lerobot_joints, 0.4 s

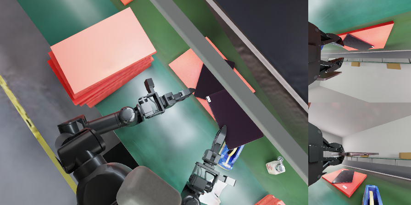R joints 7 -19 30 -118 -99 -10 -8, 494 -18 258, 90 44 -2, -2 0 -100, 10. L joints 13 24 -9 -112 111 -4 16, 516 202 145, 93 -23 -31, 30 -6 95, 45. Camera 180 71 1395, 12 16 -98, 79 -61 0
{"right_j1.pos": 6.6, "right_j2.pos": -19.2, "right_j3.pos": 30.3, "right_j4.pos": -118.1, "right_j5.pos": -99.5, "right_j6.pos": -9.7, "right_j7.pos": -7.7, "right_grip.pos": 11, "left_j1.pos": 13.2, "left_j2.pos": 24.1, "left_j3.pos": -9.5, "left_j4.pos": -111.9, "left_j5.pos": 110.8, "left_j6.pos": -3.8, "left_j7.pos": 16.3, "left_grip.pos": 49}

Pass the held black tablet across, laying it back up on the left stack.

{"right_j1.pos": 3.5, "right_j2.pos": -18.1, "right_j3.pos": 31.6, "right_j4.pos": -115.8, "right_j5.pos": -99.9, "right_j6.pos": -9.0, "right_j7.pos": -8.1, "right_grip.pos": 0, "left_j1.pos": 18.2, "left_j2.pos": 24.3, "left_j3.pos": -9.7, "left_j4.pos": -117.8, "left_j5.pos": 109.2, "left_j6.pos": -3.2, "left_j7.pos": 12.1, "left_grip.pos": 54}
